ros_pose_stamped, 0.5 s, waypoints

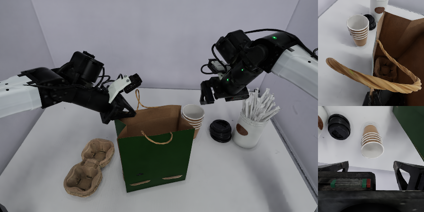R 349 -169 276, 40 19 -90, -30 95 7, 87. L 288 91 263, 27 -72 -63, -92 -39 4, 2. Camera -149 14 676, 75 -1 -66, 2 -100 3
right_pose: {position: {x: 0.3492, y: -0.1695, z: 0.2757}, orientation: {x: -0.142, y: 0.964, z: 0.066, w: 0.217}}
right_gripper: {position: 0.0872}
left_pose: {position: {x: 0.2884, y: 0.0910, z: 0.2634}, orientation: {x: 0.757, y: -0.493, z: 0.346, w: 0.253}}
left_gripper: {position: 0.0024}

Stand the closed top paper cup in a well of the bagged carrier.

right_pose: {position: {x: 0.4019, y: -0.1935, z: 0.2286}, orientation: {x: 0.111, y: 0.977, z: -0.008, w: 0.181}}
right_gripper: {position: 0.0880}
left_pose: {position: {x: 0.2882, y: 0.0907, z: 0.2634}, orientation: {x: 0.757, y: -0.493, z: 0.346, w: 0.253}}
left_gripper: {position: 0.0009}
